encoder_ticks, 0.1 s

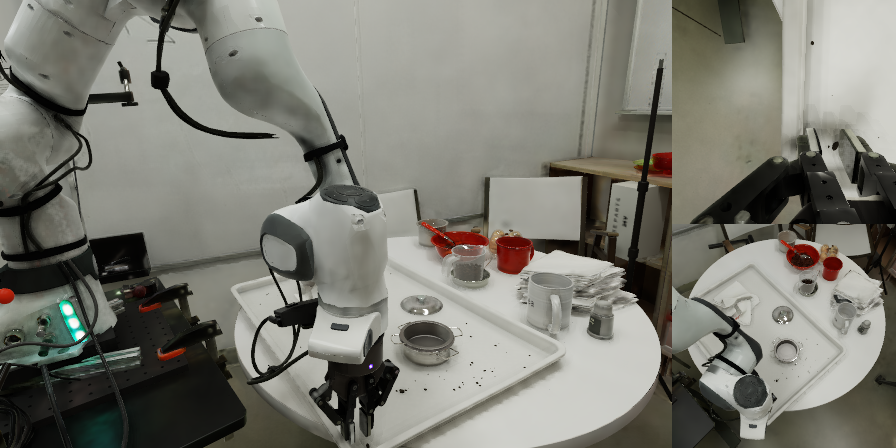R joints -31 40 -15 -128 34 162 21, 311 -394 33, -2 3 -100, 99 -10 -3, 22. Camera 47 -792 485, 51 81 -29, 83 -56 -7
1691,2504,1874,596,2432,3896,2282,22

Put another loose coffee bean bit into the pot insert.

1669,2534,1897,624,2446,3923,2264,21
